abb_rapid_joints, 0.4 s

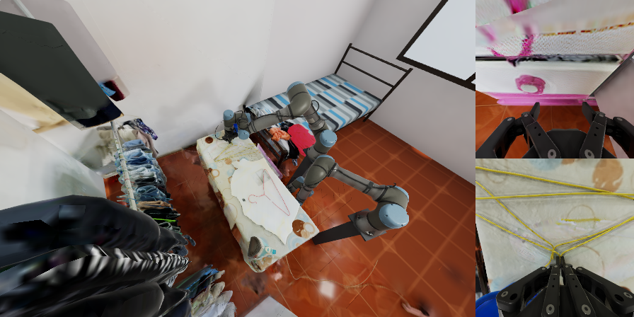R joints -105 -132 -77 -61 88 -115, 666 -618 673, 0 0 -100, 99 16 0, 5. L joints -149 -189 -88 23 131 -64, 308 -148 200, 69 13 -71, 18 -98 0, 88. Camera 878 236 1715, -18 -53 -83, -95 30 1
T_ROB_R: MoveAbsJ [-105.4,-132.5,-76.5,-61.3,88.5,-114.7], vmax, fine, tool0;
T_ROB_R: g_MoveTo 4.5;
T_ROB_L: MoveAbsJ [-149.1,-188.6,-87.6,23.1,130.7,-64.0], vmax, fine, tool0;
T_ROB_L: g_MoveTo 87.6;

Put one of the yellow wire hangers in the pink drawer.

T_ROB_R: MoveAbsJ [-104.7,-130.5,-73.5,-66.2,88.5,-113.8], vmax, fine, tool0;
T_ROB_R: g_MoveTo 0.3;
